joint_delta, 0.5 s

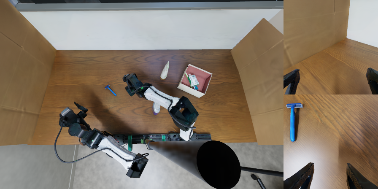R joints 47 114 82 -22 2 5, 356 116 103, 42 40 -81, 68 -74 -1, 45. L joints 58 17 13 -1 15 1, 167 447 237, 71 70 -9, 70 -71 0, 92. Camera 21 39 903, 33 -1 -95, -1 -100 0

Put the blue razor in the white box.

R616683721503560557495
